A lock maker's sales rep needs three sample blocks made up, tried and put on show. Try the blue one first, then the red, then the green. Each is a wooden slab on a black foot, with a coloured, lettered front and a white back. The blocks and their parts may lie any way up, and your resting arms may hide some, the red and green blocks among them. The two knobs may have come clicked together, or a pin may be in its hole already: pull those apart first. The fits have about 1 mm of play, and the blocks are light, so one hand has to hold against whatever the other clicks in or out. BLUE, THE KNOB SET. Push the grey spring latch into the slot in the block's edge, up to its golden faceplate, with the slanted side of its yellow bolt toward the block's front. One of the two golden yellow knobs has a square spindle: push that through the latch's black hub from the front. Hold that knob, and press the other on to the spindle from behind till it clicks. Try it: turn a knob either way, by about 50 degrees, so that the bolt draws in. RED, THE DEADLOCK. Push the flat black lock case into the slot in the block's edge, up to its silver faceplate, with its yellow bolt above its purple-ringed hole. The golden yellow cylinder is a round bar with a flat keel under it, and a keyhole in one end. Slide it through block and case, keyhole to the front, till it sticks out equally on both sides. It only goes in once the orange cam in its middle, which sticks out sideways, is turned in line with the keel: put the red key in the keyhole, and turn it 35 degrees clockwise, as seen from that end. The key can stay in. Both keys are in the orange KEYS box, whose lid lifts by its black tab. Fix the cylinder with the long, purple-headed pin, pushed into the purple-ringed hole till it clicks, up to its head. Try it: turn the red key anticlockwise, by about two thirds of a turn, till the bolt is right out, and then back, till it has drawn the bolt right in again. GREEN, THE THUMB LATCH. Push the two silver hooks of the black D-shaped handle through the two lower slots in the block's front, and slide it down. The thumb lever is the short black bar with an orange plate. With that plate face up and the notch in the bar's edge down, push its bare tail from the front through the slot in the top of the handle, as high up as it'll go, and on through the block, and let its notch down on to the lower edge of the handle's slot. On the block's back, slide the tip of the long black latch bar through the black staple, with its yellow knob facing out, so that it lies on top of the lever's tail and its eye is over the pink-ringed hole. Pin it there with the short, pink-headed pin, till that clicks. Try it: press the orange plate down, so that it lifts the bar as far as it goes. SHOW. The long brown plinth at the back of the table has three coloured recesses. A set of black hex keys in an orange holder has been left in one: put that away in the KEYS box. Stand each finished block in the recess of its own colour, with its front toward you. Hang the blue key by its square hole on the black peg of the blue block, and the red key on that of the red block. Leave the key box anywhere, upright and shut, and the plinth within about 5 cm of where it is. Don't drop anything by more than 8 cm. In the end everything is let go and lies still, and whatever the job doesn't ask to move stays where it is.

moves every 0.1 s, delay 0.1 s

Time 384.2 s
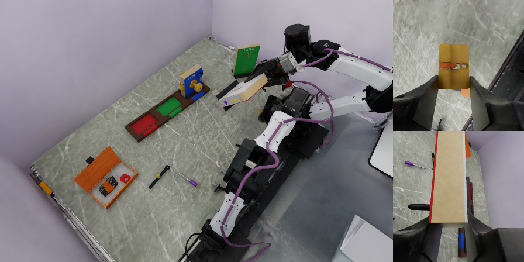C557 R544653391420522445445436554030 L569699393497570571593529476045

L453511497498500517490
L451509497498500518490
L452506496499500518490
L453504496499500518490
L453503495499499518490
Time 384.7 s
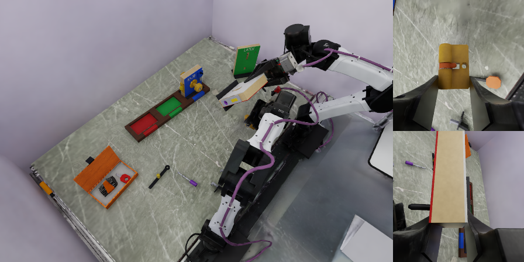C557 R544653391420522445445436554030 L554703391487574566586541471045

L453503494498499518490
L453504493498499519490
L453504491497499519490
L453504490496499519490
L454503489496499519490
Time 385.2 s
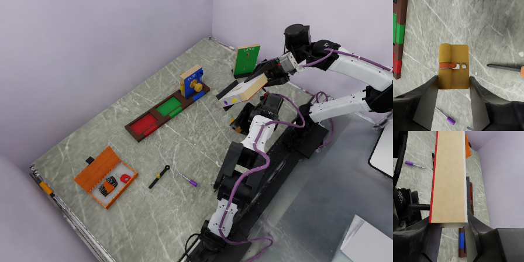C557 R544653391420522445445436554030 L540705388475574563579553469045

L454503487495499519490
L454503485495500519490
L454503484494500519490
L454502483493500519490
L455502483493500519490
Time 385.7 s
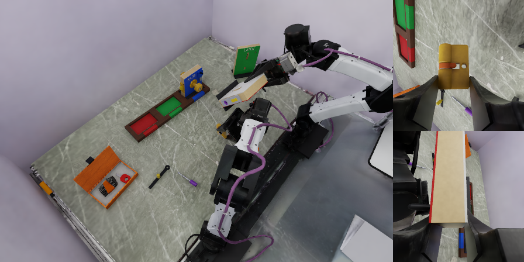C557 R544653391420522445445436554030 L526707383464574557570562463045

L455502482492500519490
L456503479491500519490
L456502479491500519490
L457501477490500519490
L458501476490500519490
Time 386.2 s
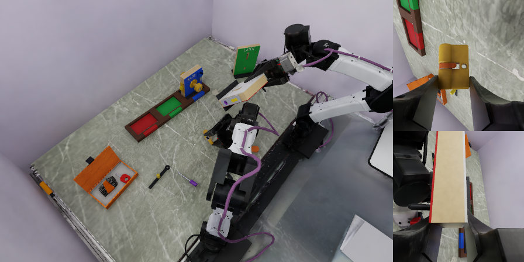C557 R544653391420522445445436554030 L513709377454573550560567456045

L468499482493500516490
L471500483492500515490
L473499484493500514490
L473500483492500514490
L476500484494499513490
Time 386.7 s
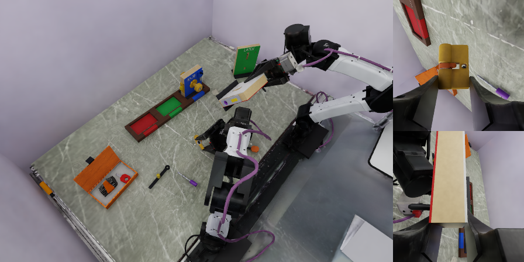C557 R544653391420522445445436554030 L505709372446572544552569450045

L479499486494499512490
L481499487495499511490
L480500486495499511490
L480500486495499511490
L481499486495499511490
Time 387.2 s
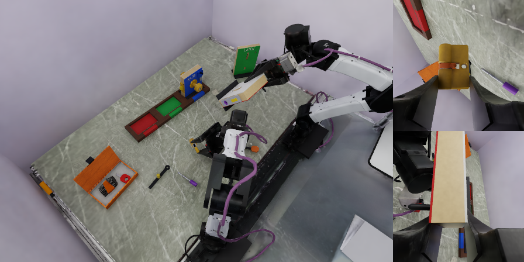C557 R544653391420522445445436554030 L501710368443571541548569446045

L482499488495499510490
L482499488495499510490
L484499489496499509490
L486499490496499509490
L488499491497499508490
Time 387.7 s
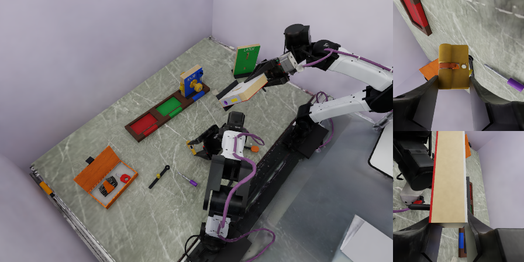C557 R544653391420522445445436554030 L498710367441571539545569443045

L489499492498499508490
L489499492498499508490
L489499492498499508490
L491498495499499507490
L494497499500499505490
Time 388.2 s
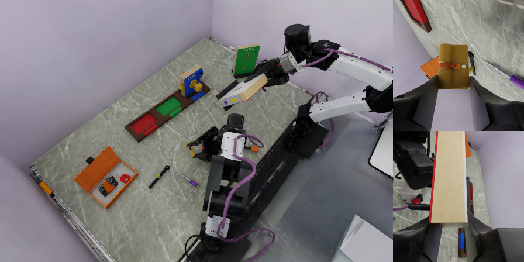C557 R544653391420522445445437554030 L497710365438569537542569441045

L497497501
L499499501
hold
hold
hold
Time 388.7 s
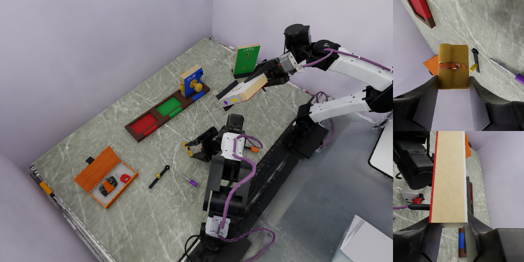C557 R544653391420522445445437554030 L495709365435566537540571442045

L501502500
L500502500
L500502500
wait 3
L492502492495500502490
L483503484491500505490
L475504477487500508490
L472502474484501510490
L471499473483501512490
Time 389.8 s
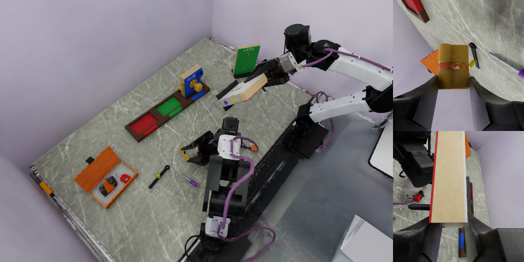C557 R544653391420522445445437554030 L490712360432567530538567437045

L470497473481502513490
L471497471481501512490
L472497471481500510490
L478497475484497504490
L484499477487495499490
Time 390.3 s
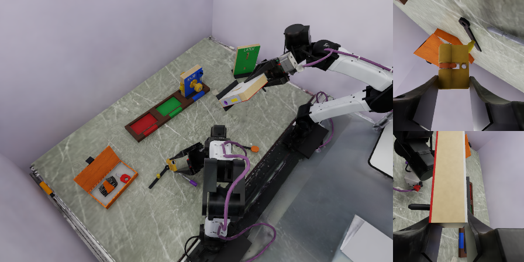C557 R544653391420522445445437554030 L479714350425564516533557424045

L491501480490493495490
L496503483492493492490
L501504487494493490490
L503504490496492489490
L504504491497491489490
